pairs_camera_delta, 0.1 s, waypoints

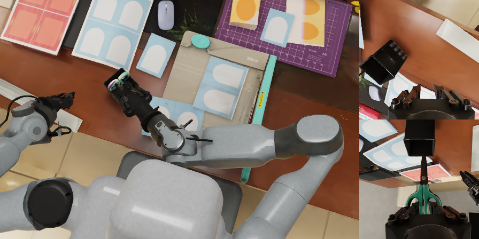R -177 -108 1375, -57 -62 54, -77 64 -7, 22. L -354 -81 1489, 19 -34 92, -96 12 24, 30. Camera 1589, 0 -22 -97

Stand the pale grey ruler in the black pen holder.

R: position x=-10 y=+1 z=+4 rotation rx=+2.5 ry=+0.7 rz=-3.7 grip=-22 | L: position x=-20 y=+2 z=+10 rotation rx=-5.1 ry=-0.8 rz=-7.5 grip=+6
